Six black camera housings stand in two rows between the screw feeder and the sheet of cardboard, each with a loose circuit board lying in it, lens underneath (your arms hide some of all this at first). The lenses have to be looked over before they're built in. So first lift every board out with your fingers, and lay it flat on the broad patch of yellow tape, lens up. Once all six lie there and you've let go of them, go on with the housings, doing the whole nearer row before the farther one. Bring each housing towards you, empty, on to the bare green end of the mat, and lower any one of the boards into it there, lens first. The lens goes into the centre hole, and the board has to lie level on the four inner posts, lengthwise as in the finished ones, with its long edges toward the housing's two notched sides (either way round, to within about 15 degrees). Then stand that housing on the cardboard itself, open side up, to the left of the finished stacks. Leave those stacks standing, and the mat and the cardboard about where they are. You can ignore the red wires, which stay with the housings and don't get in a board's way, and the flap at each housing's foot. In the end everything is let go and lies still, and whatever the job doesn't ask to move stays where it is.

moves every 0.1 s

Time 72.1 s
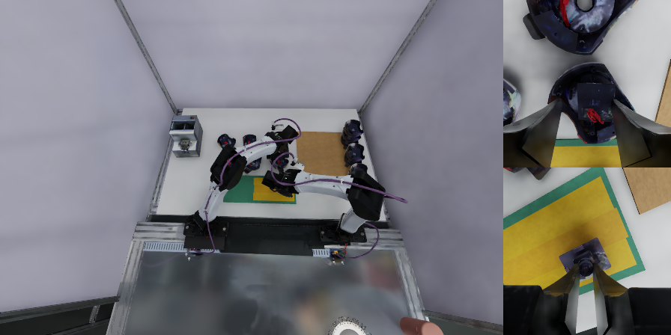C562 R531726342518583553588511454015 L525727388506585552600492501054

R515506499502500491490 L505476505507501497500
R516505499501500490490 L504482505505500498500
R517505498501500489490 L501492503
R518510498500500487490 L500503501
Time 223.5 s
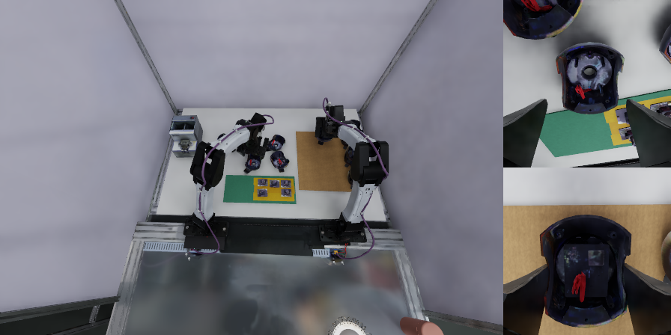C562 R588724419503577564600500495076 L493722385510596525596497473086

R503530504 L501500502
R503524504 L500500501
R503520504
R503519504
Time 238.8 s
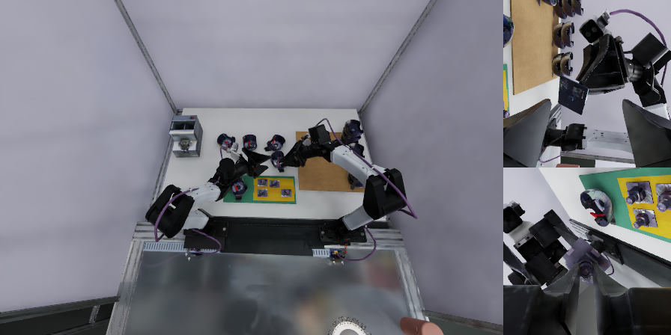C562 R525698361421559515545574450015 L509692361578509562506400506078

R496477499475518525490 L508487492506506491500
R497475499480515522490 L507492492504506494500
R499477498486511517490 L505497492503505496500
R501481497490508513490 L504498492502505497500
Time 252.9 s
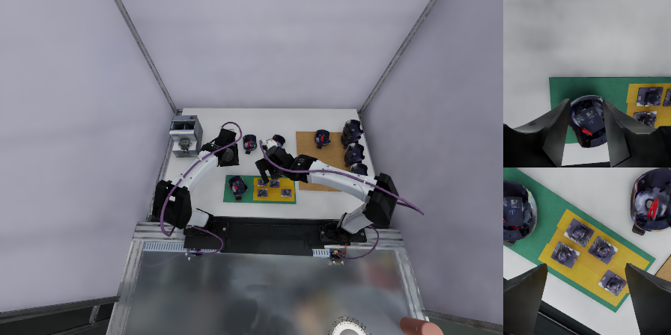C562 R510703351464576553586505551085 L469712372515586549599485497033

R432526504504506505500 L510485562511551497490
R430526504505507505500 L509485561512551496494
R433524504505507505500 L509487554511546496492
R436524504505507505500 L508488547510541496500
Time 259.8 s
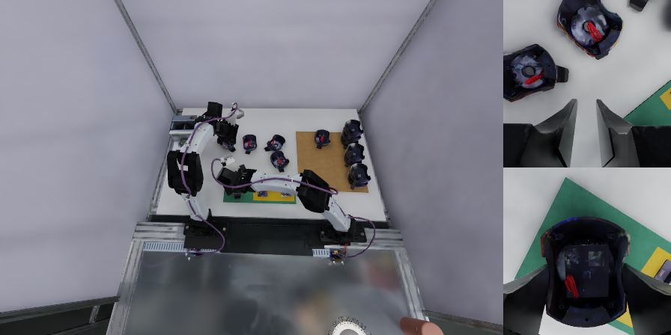C562 R472726348473580554588497548076 L470707399548578539574487435021

R531442512502504503490
R554453521503507504490
R576467528502509504490
R587478536503512503490
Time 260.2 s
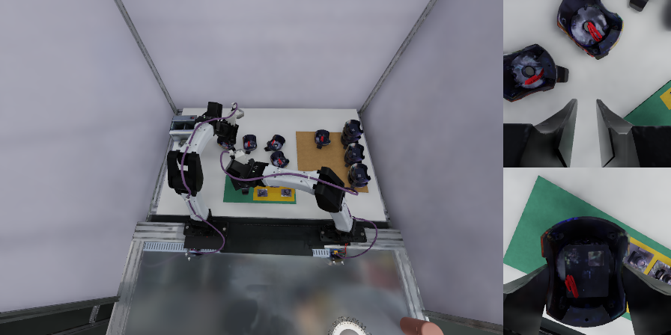C562 R487717351476580555590497543076 L470707399548578539574487435021

R584485539503512504490 L509501500
R579489536504510504490 L518503501501499500500
R575490533504509504490 L540507498
R576490532504508504490 L559511496
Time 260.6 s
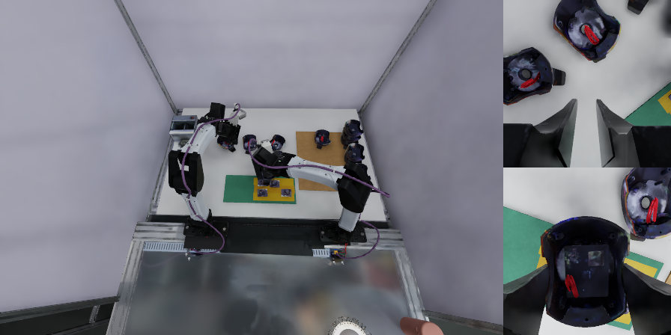C562 R513716362485581557595497530076 L474708398548578540574488434021

R576489533505508504490 L577513493
R577491532505508504490 L583515494501497499500
R577492532505508504490 L582520495500495500500
R576494531504507503490 L580526497498494500500
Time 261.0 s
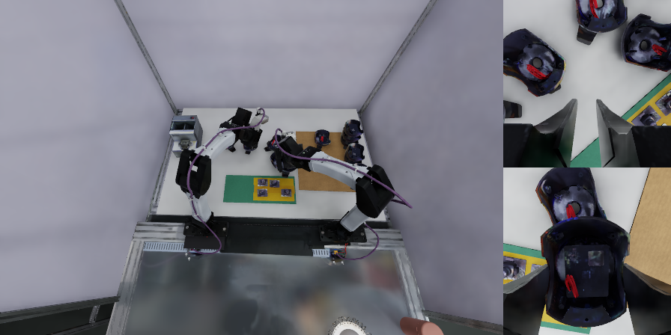C562 R538715371490580559598499518076 L499711393550578539571489431021

R577495530504507502490 L569530500498494500500
R577495529504506502490 L560525506500494499500
R577496528504506502490 L543518510502494498500
R577496528505506501490 L533514511503495498500
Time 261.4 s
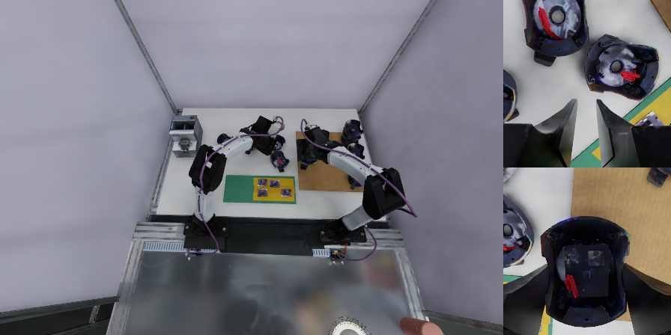C562 R562716381497581559600500505076 L515720390548580536572487432021

R573496529506505501490 L523510512503495498500
R570496528506505500490 L519508510502497498500
R555506524507503500490 L516506508502498499500
R541517522507501500490 L514504508
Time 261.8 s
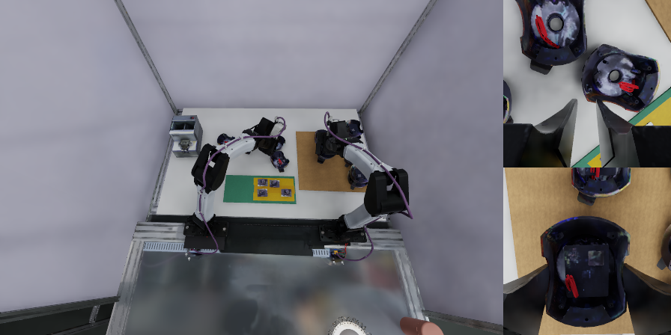C562 R584715389503579561600500495076 L517722391547579538574488434021

R521529516507499500490 L512503507
R510539508506498500490 L512503507
R504536503505498500490 L512503507
R504528504505499500490 L512503507
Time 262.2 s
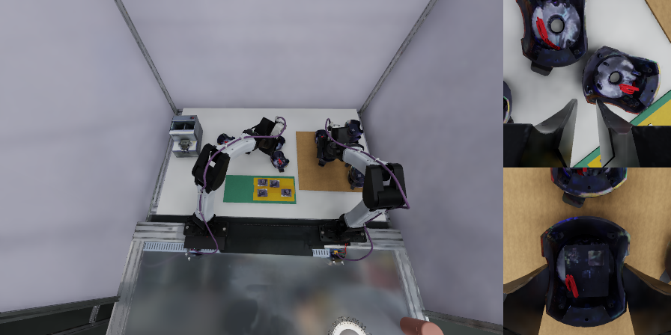C562 R587727389503579561600500496076 L518722392547579539574488434021

R504515507506499500490 L511503506
R504509506506499500490 L507502504
R505506504505500500490 L503500502
R505505502504500500490 L500498502
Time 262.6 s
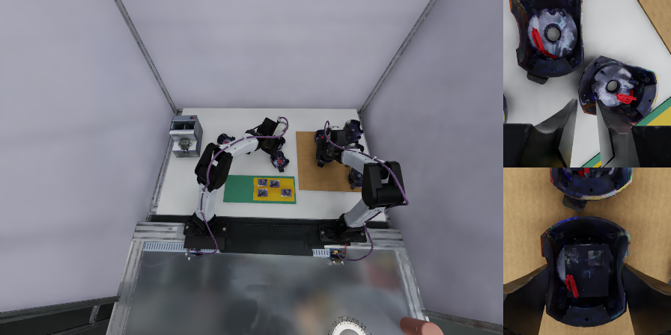C562 R587729390502577563600501496076 L520723393547579540575488434021

R505504501 L500498501
R505504500
R505510499500500500490
R505515499499500500490
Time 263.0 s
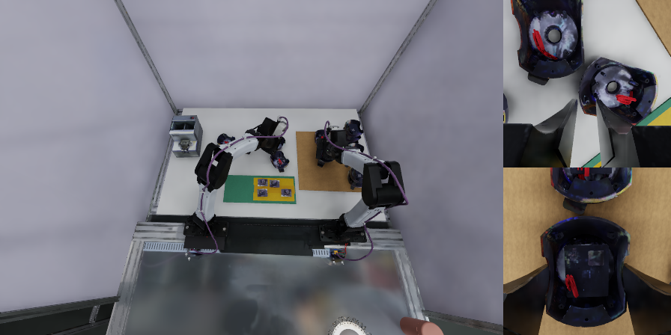C562 R587730391502577564600501496076 L520723393547578540575488435021

R505516499498500499490
R504514499498500499490
R504508500
R504503500
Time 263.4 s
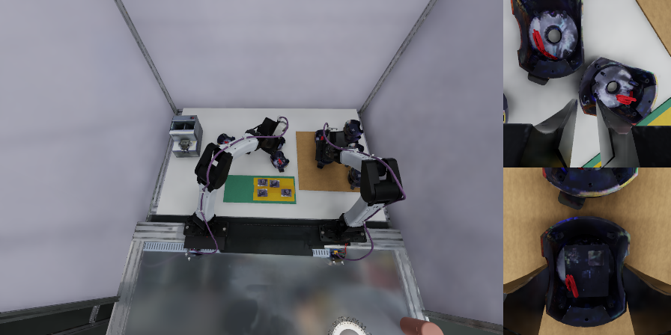C562 R587733390502579561600500496076 L520723393547578540575488435021

R504501501
R504501501
R503501501
R503501501
R503501500
R503501499
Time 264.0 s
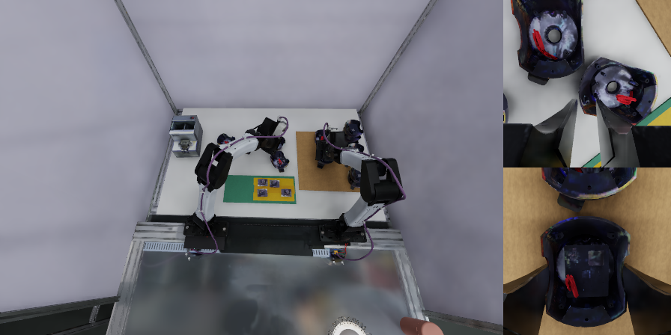C562 R587734391502578562600500496076 L520723393547578540575488435021

R502501499
hold
hold
hold
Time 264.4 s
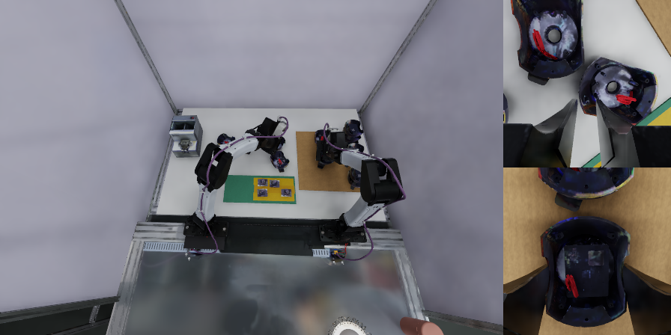C562 R588734390503578562600500496076 L520723393547578540575488435021

hold
hold
R500500500500500500514 L499505502500501501500
R500500500500500500513 L499510504500502503500
R500500500500500500512 L499517505499502503500
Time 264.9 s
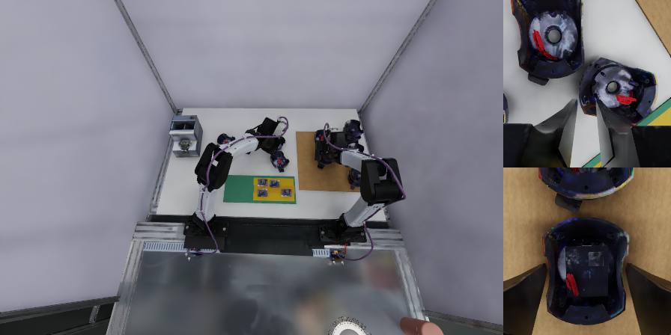C562 R588734391503578562600500496087 L521723393547578540575488434021

L499523504498502504500
L498526502497502505500
L499523502497502504500
L499516502498502503500
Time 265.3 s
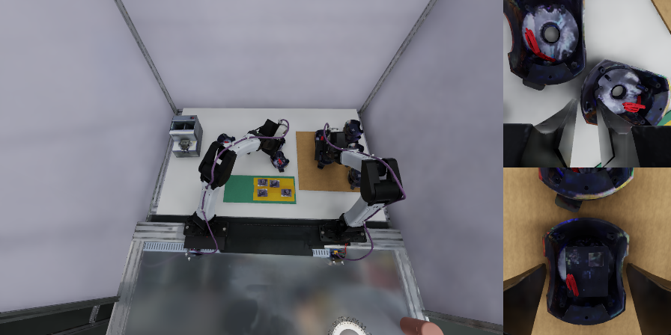C562 R588734391503578563600500496087 L521729394545581537574489434021

L499511502
L498507501
L498506501
L498506501
L498507500
L498507500
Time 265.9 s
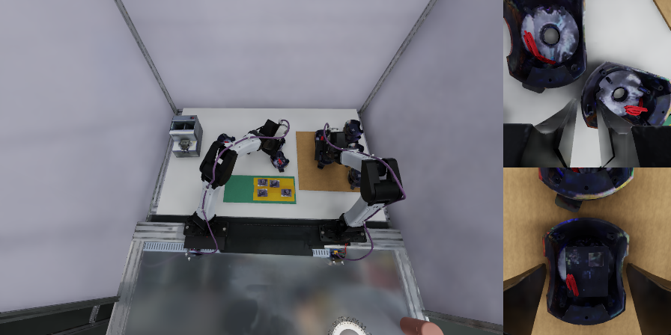C562 R588734391503578563600500496087 L521730394545581537574489433021

L498506500
L498504500
L499502500
hold
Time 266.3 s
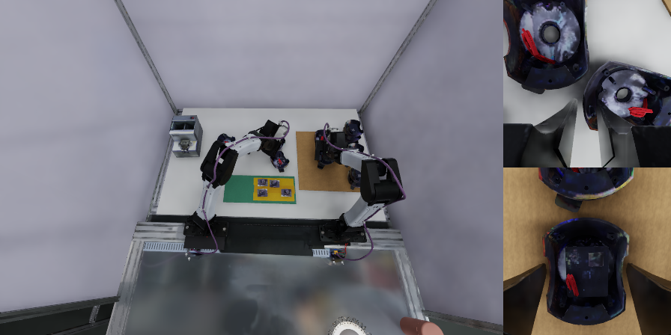C562 R588734391503578563600500496087 L520731394544582536574490433021

hold
hold
hold
L500500499500500500479
L500499499500500500480
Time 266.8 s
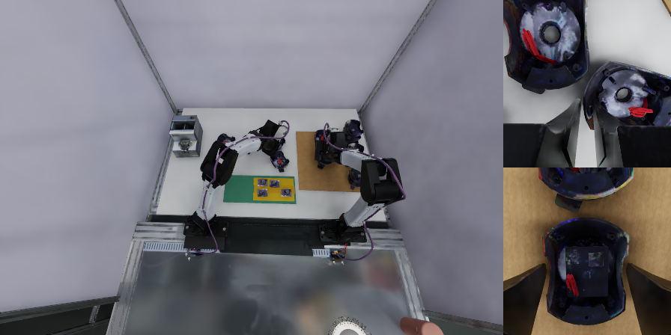C562 R588734391503578563600500496087 L520731394544582536574490433008

L500500499500500500488
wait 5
L499493498499500500497
L497486497498500501497
L497471496
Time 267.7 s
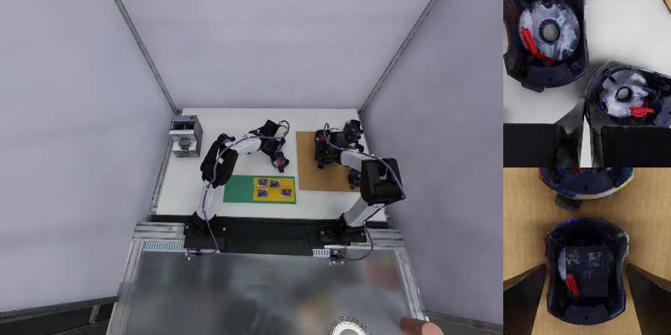C562 R588734391503578563600500496087 L520731394543583535574490433004

L497455496
R500492498502500501500 L498440498
R500483498504500501500 L497430498502500498497
R500469496506500501500 L479439487504501497497
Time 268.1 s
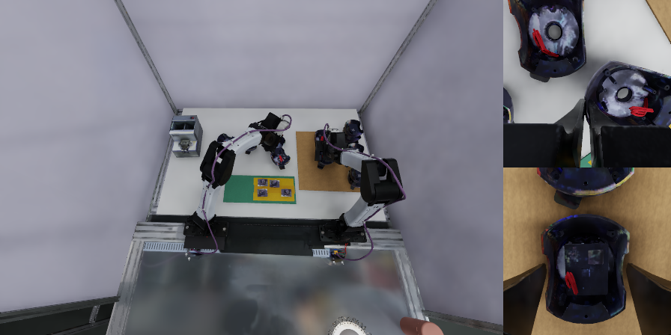C562 R588734390503578562600500496087 L520720394542584533574489433004

R500453498509500501500 L462452476505502496497
R490445496509496501500 L441472461503503497497
R481446493506493501500 L433488456502504498497
R458462484503485501488 L433496456502505498497
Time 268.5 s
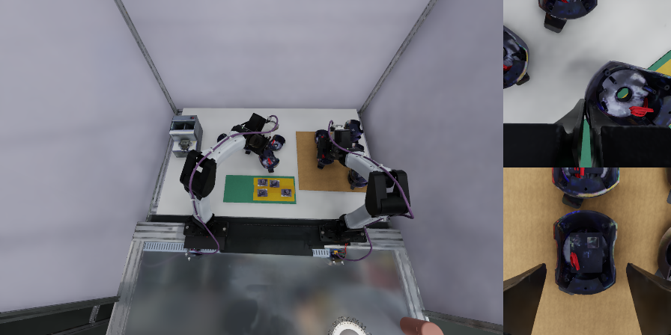C562 R587722387501574567600500498086 L502712382543584534574489433004

R437474478501478500488 L437500456502506497497
R422484471500472501482 L439499456503506497497
R419490465500471501491 L439499456503507496497
R423496461498471500485 L443500459504507497497
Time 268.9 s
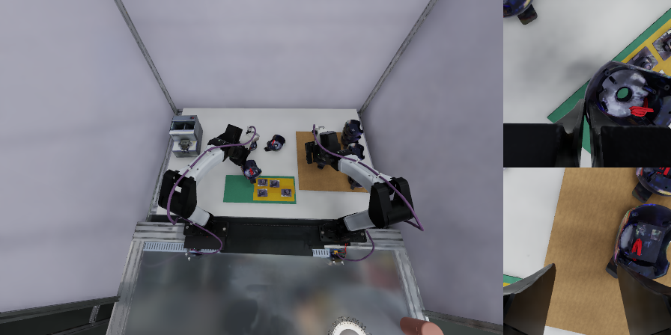C562 R565717379483575565597500524067 L481713369544583534573489432004

R424498459498472500491 L445503460503507497497
R423497460498472500484 L459515467504507498497
R423496460499472501490 L471525474504507498497
R425495463499473501485 L487534482504506498497
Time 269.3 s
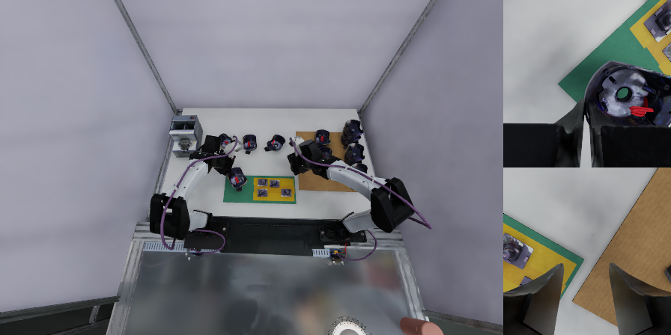C562 R542718366466577554586501552049 L466716360545582536572491431004

R426494467500474502492 L498535491505505497497
R436500476500481502492 L503527498506504497497
R444504483501486502500 L504518502507503497497
R459506490502493503500 L504510503506502497497
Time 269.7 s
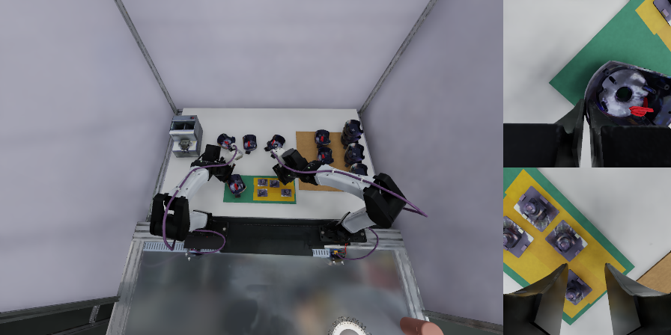C562 R526723355458580543572501569041 L465725358546581536570492429004

R467503497503497504500 L504507502504502497497
R474497503504500506500 L504505499503502497497
R479494505504501506500 L503504499502502497497
R484493506504502505500 L503504497501502498497
